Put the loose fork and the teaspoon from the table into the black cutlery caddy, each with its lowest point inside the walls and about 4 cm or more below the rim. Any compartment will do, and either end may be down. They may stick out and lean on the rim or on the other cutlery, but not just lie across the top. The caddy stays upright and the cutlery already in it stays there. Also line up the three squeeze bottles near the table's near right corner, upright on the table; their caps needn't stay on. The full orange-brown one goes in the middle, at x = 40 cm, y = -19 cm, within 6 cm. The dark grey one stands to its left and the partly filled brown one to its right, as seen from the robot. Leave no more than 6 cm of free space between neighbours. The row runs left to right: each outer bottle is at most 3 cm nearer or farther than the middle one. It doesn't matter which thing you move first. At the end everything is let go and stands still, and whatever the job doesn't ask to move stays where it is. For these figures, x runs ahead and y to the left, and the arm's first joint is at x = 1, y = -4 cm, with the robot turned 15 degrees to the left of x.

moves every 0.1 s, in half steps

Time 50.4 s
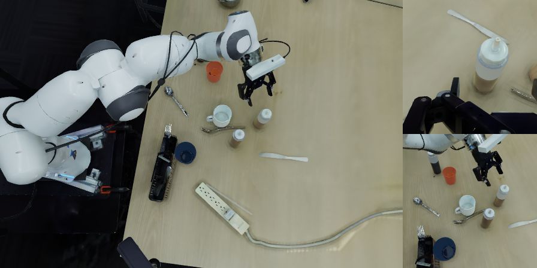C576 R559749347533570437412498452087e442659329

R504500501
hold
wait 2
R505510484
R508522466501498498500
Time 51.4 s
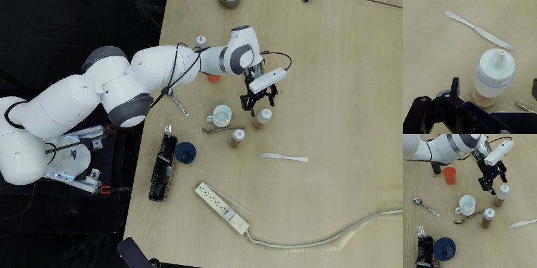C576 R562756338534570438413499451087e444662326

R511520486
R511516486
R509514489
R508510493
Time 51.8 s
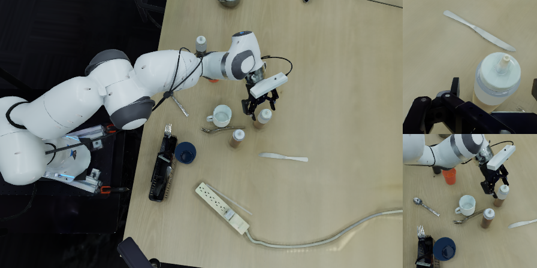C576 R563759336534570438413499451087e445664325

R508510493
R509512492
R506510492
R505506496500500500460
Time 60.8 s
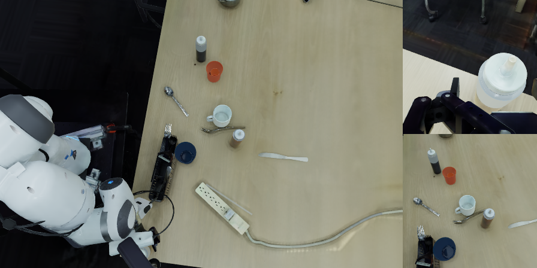C576 R446759207517570431403499475087e407609275

R500454556
R503456555
R514464554
R522468557502500501500
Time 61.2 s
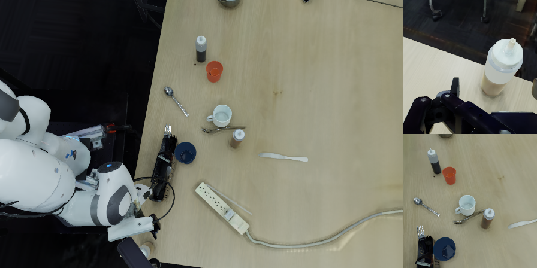C576 R448751218517571431403500475087e395603281

R530474556
R531476554503502502500
R538482552
R541484552
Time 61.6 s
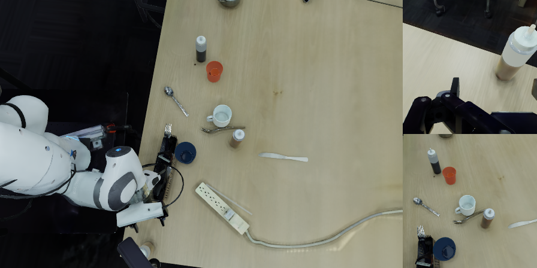C576 R456746230516572433403499476087e391601285

R543486553
R543486553502500501500
R544484551
R542484550503500502500
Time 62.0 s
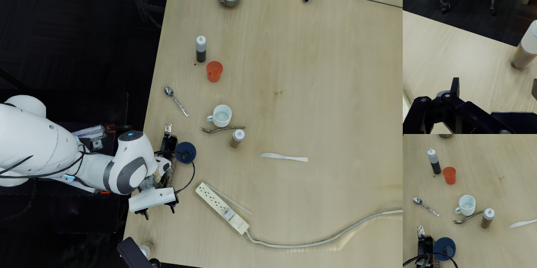C576 R465743241516573434403499475087e391601289

R542484550
R544484551
R542484550502500501500
R543486553
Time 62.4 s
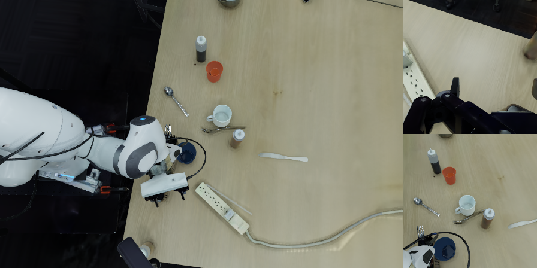C576 R473740251516574435403499475087e392601292

R544488551503502502500
R544488551
R544490551
R544488551502500501500
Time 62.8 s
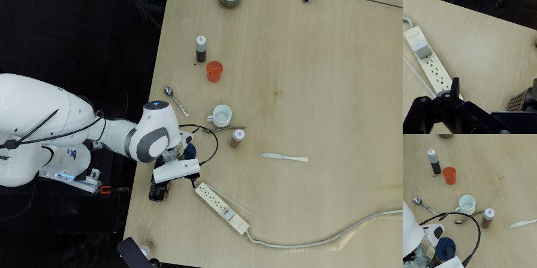C576 R482737262515575436403499476087e394602295

R544490554
R545490553502500501500
R545494553502500501500
R545496553
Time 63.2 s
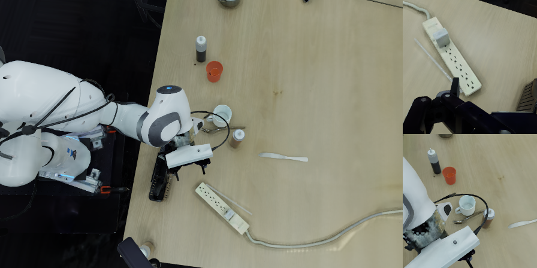C576 R491735273515576437403499475087e399603297

R545496553503502502500
R544498554
R545500553
R545504553502500501500
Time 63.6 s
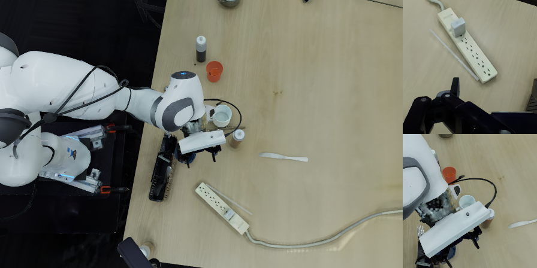C576 R500734284514577438403499476087e405606301

R547506554
R545506553503500500500
R545508553
R544510554503500502500
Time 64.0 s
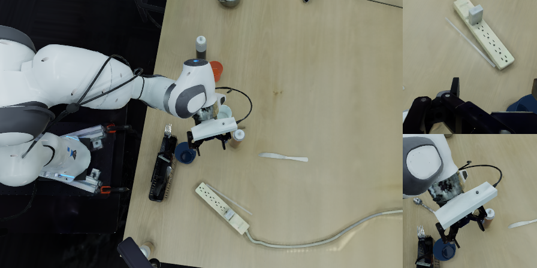C576 R509735295515579440403499475087e412610304

R547512554
R547514554
R545518553502502501500
R544520554
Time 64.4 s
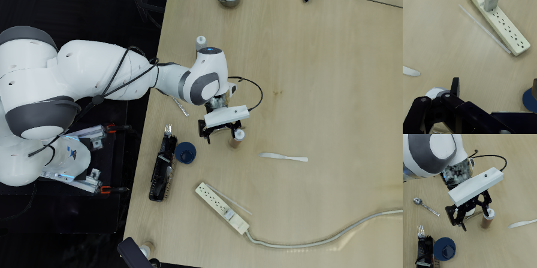C576 R518738306514580441403499475087e420616308

R545520553503502500500
R544522551
R525514530
R523512526502500501500
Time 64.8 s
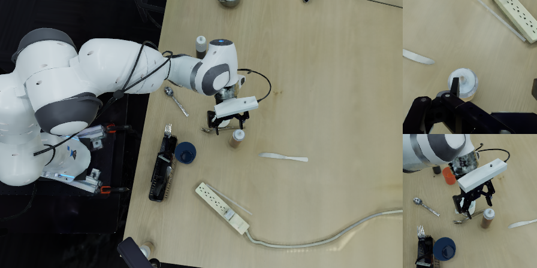C576 R525741314514580442403499476087e426622311

R524514528
R529518535
R517516521
R513508515
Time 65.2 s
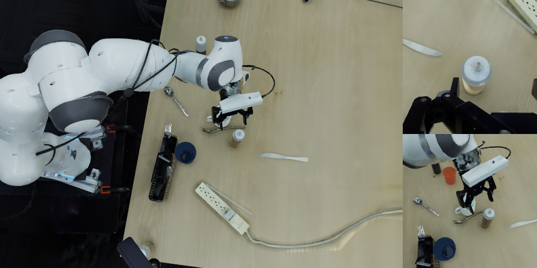C576 R530744319514581443403499475087e430627313

R512506514
R514510518
R511512516
R510508513502502501500
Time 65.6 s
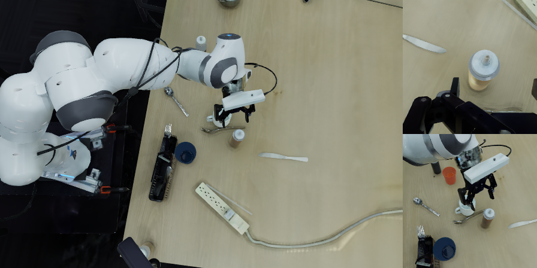C576 R532745322514581443403499475087e432629314

R509506512
R510508513
R509508512
R507506508
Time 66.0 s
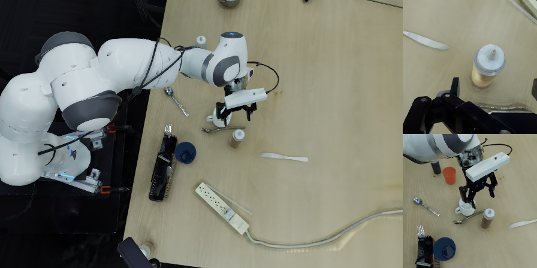C576 R533746324513581443403499476087e433631315

R503504502
hold
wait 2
R503520490
R507538478502498501500
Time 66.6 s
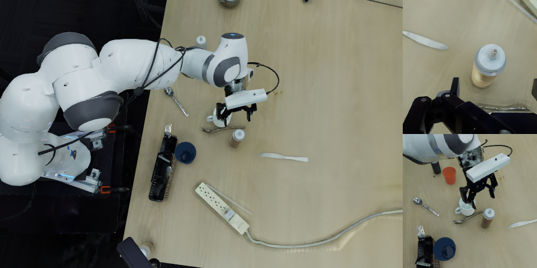C576 R534748323512581443403498476087e434632315

R512550469
R510544470
R506532479
R505524486
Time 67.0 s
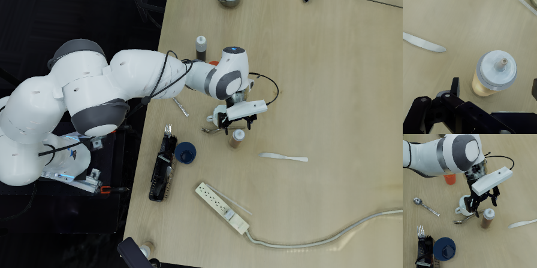C576 R535756318512582444403498475087e437636314

R505522486
R505518486
R506514489
R506512492
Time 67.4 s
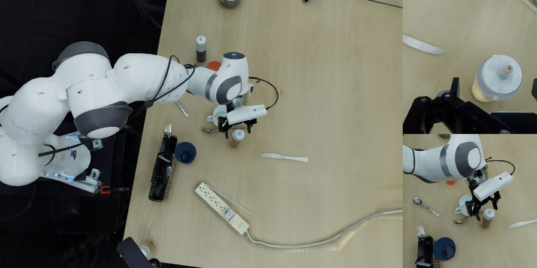C576 R536760315512582444403498475087e438637313

R506514492
R505514491
R505510494
R504506498500500497460
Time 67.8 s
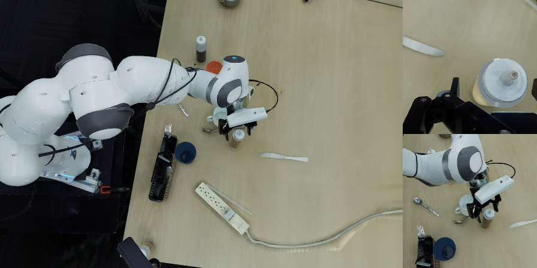C576 R536762314513582444403498475085e439638313

R503504500500500497460
R501504498498500499460
R501502498500500500460
R503500500500500500460
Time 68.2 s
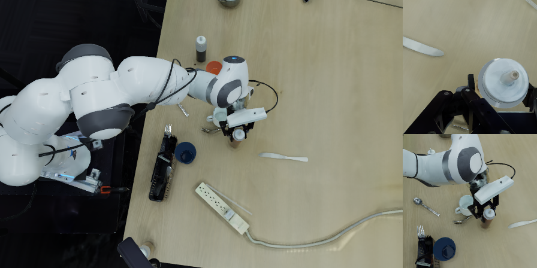C576 R536762313513582444403498475051e439639313

R503500500500500500460
R502500501500500500460
R500500500500500500460
R498476493500500500460
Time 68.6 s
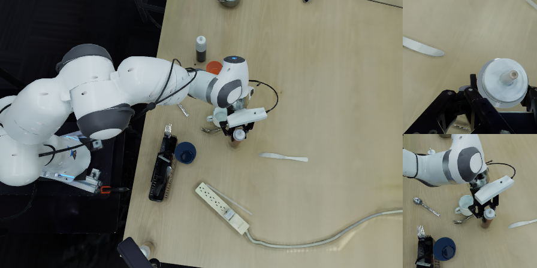C576 R536762313513582444403498475048e439638312

R493454487
R479440469
R466446456
R459466445
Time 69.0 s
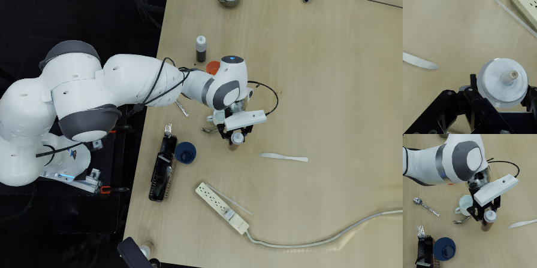C576 R532752307512582444403498476048e434630309

R464474442
R462480441
R461484442
R460484441
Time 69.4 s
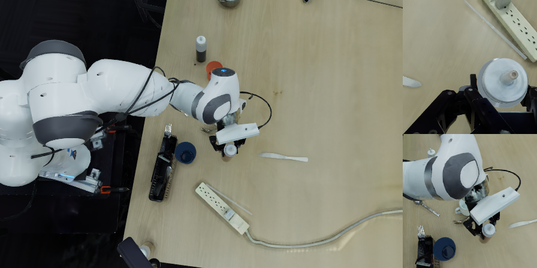C576 R525749294512582444403498476048e428622304

R461484439
R461484439
R460486441
R457488444
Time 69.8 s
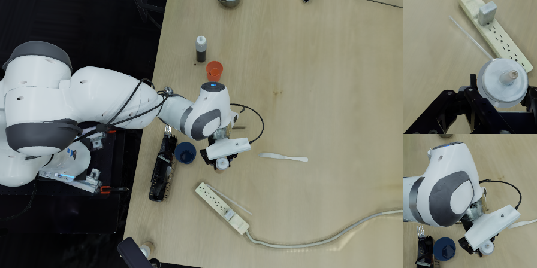C576 R517747282512582444403498476048e422616300

R456488443
R454490445
R456490443
R453492446
